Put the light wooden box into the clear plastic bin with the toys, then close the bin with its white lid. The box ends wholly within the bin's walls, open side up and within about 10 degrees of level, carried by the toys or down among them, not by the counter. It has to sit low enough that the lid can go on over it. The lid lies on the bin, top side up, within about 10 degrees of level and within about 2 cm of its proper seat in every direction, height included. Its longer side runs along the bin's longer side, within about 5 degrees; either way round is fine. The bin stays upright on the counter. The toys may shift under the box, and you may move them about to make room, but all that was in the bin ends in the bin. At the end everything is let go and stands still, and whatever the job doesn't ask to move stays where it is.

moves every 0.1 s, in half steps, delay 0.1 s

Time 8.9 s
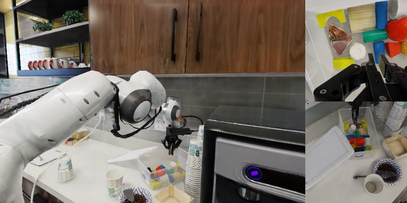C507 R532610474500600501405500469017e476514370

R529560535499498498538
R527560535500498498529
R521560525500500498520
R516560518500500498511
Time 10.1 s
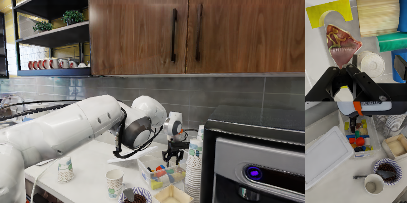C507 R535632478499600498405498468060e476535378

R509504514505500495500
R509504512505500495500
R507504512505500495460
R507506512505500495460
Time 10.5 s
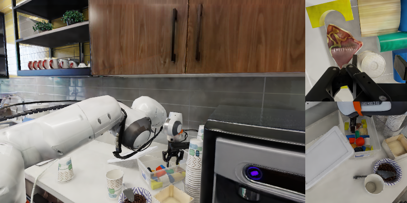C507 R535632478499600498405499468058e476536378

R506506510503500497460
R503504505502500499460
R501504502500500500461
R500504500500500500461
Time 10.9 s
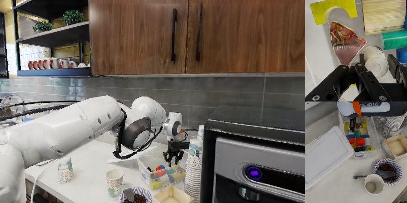C507 R536632479501600500405501468039e476536378

R500504500500500500461
hold
R500462500
R500422500
R495386495
R486358489
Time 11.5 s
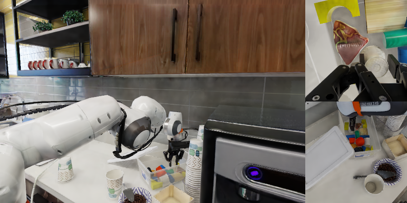C507 R537629480503600501405503468039e476535378

R463364458497504505490
R438384432494508509490
R409422388494514509490
R388450357494520509490
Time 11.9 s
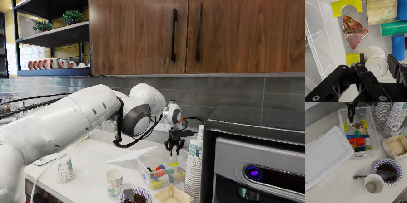C507 R537613480504600503405505469039e475523375

R371470332494522507490
R343496303488522509490
R315536288483518512490
R302566285480518514490
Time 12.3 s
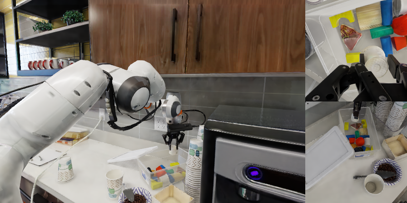C507 R534600471506599509403508479039e474503363

R320594312478512513490
R354604343481510510490
R404592400488508506490
R452570442496506501490
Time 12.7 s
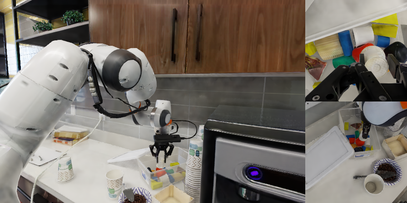C507 R514613451501600502401501483039e469490355

R480544464497506497490
R489532479499504496490
R488516489
R485506492
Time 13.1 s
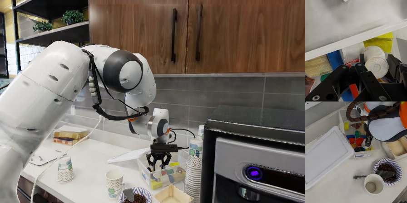C507 R511622446500600501401500484039e470491355

R485498492
R486496491
R486496491
R486496491
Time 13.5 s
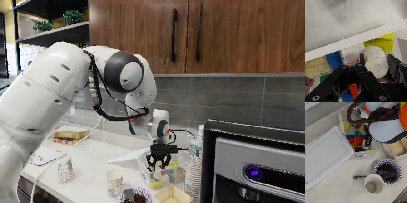C507 R511623447500600501401500484039e471492355

R486496491
R488494489
R493492488
R498492491
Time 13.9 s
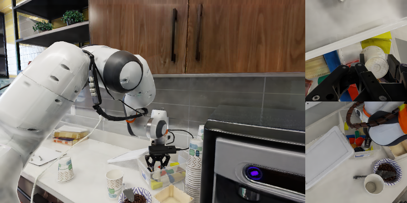C507 R510623446501600501401501485039e470491355

R501490496
R504492499
R504494499
hold
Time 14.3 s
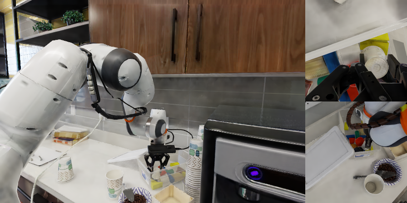C507 R509622445502600500401502485039e469490355

hold
hold
hold
R500502500500500502515
R500502502500500502515
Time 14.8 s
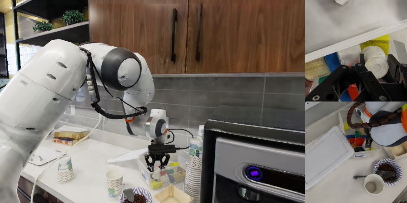C507 R510622445502600500401502486039e469490354

R498502501500500502515
R497502503500500502509
hold
hold
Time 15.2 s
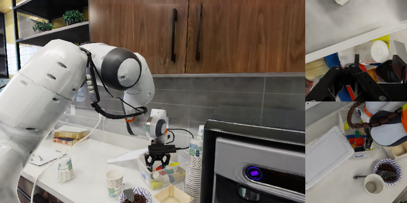C507 R510622445502600500401502486054e469490354

hold
hold
hold
hold
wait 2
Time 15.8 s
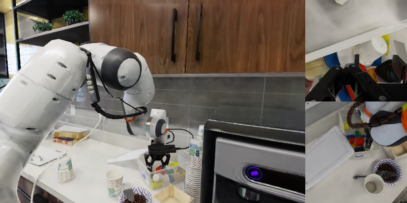C507 R510622445502600501401502486054e469490354

hold
hold
hold
hold
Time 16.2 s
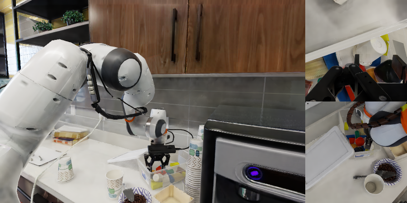C507 R509622445501600500401501486054e469490354

hold
hold
hold
hold
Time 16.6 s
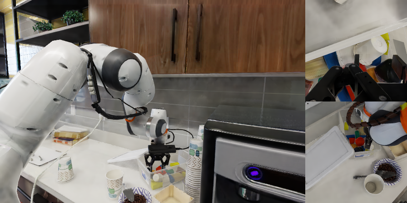C507 R510622445501600500401501486054e469490354

hold
R500458498500498500500
R500418498500496500500
R502372490500484498500
R505340481499472498500
R506368438499464496480
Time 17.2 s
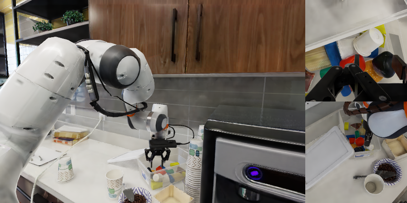C507 R509613447499600501402499483054e468487352

R509412401497460495480
R511474357497458495483
R510520326497458495493
R511542314499458496500
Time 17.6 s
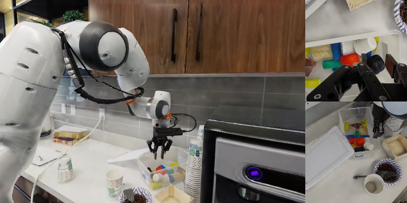C507 R512600437498600500407499464034e461479344

R510548316502460492500
R507548329504462493500
R506546343504464491500
R504548359504466491500
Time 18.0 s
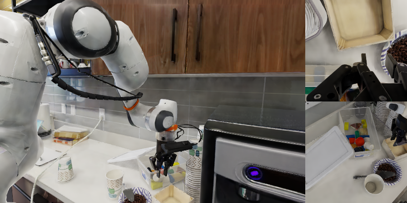C507 R514608412496600499416496446034e458475336

R506550370503466488500
R503532408503476488500
R503514443503484488500
R503496470501490488500
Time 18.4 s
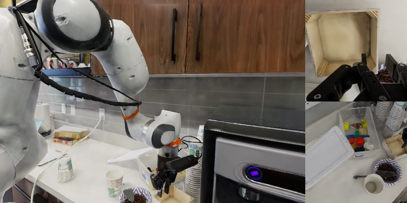C507 R514617396495600500424497436034e457474331

R506488483501494488500
R506486485501496488500
R505488487501496488500
R503492486500496490500
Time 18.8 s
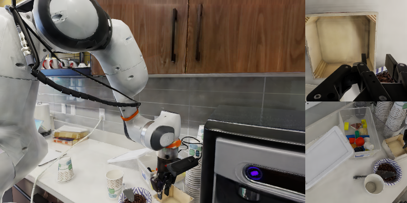C507 R514617395497600501425498434034e457473331

R503494488499498494500
R502498492
R503500497
hold
